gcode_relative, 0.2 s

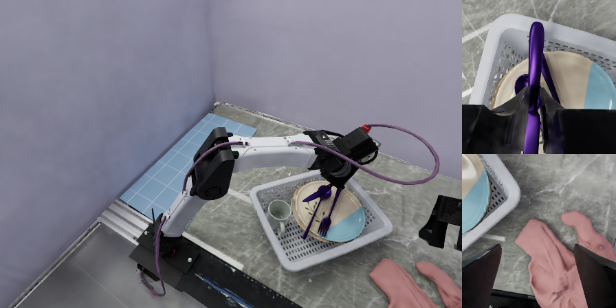R 267 -319 233, 65 11 -76, 18 -98 1, 86. L 384 -91 160, 63 -32 -71, -45 -89 0, 13. Camera -120 6 703, 60 33 -73, 48 -88 -1

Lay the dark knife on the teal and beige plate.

T1 G91 G1 X0.0 Y0.0 Z0.0 A0.0 B0.0 C0.0 S85.9
T2 G91 G1 X-16.4 Y-16.2 Z-0.7 A-0.1 B-0.5 C4.1 S0.0
